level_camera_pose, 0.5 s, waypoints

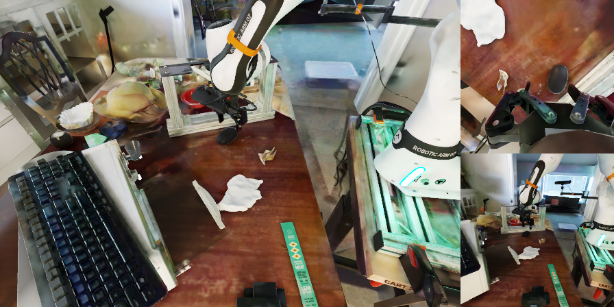R 0 513 663, 8 100 4, -75 3 66, 84. Camera 610, 0 70 71, 100 0 0
R500628416508600504425503566084

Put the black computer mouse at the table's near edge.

R495629424512598513426500568084
